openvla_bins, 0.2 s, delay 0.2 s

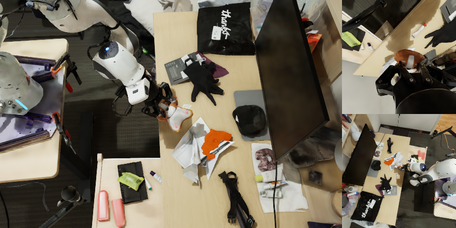R -15 -14 1091, 50 52 69, 58 -80 18, 47. Camera 1140, 1 -44 -90

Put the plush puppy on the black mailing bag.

146 92 146 128 121 108 21
